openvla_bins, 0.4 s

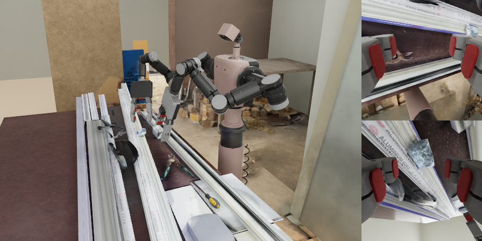R -259 1 2138, 0 99 -15, 96 -4 -27, 95. L -106 61 1796, -26 73 63, -25 -68 69, 106. Camera 866, 0 -94 -34

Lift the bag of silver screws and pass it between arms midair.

125 161 119 128 114 122 228 128 128 128 128 128 128 254
